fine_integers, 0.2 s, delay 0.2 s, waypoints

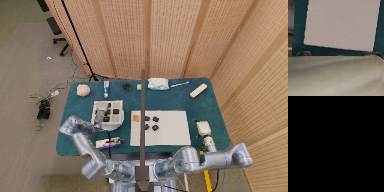R 287 -392 142, 23 38 -90, 95 9 29, 103, tips -24 69 138, -34 157 144, -32 80 87, -47 77 77, -62 78 66. L 475 286 105, 3 -17 -99, 100 -5 4, 44, tips 0 88 124, 17 127 143, 24 77 98, 36 78 78, 52 78 69. Camera -129 -8 1287, 53 -1 -85, -3 -100 -1
28711,-39245,14209,-19493,-22694,-6949,10284,-2433,6905,13756,-3367,15722,14385,-3212,8011,8734,-4683,7708,7712,-6171,7796,6647,47547,28594,10483,21769,20589,-1423,4396,44,8766,12392,1741,12749,14298,2433,7683,9806,3624,7774,7843,5201,7785,6945

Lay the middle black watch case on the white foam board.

28711,-39245,14209,-19493,-22694,-6949,10300,-2433,6905,13756,-3364,15739,14381,-3212,8011,8734,-4683,7709,7712,-6171,7796,6647,46988,28576,10149,21877,20585,-1674,2141,20,8883,12253,1746,12579,14268,2433,7683,9806,3623,7774,7841,5200,7785,6944
